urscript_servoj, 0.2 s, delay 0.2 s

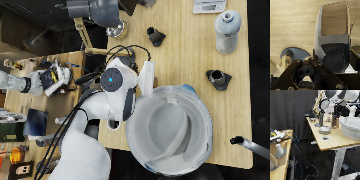R joints -23 22 6 -117 19 154 -90, 642 -189 131, 33 7 -94, -78 59 -23, 59. Camera 295 -407 869, 36 30 -88, -39 -82 -43
servoj([-0.4032, 0.3800, 0.0968, -2.0375, 0.3322, 2.6838, -1.5656])
rq_move(85)

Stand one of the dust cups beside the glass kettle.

servoj([-0.3923, 0.4154, 0.0988, -1.9973, 0.3201, 2.6993, -1.5664])
rq_move(30)
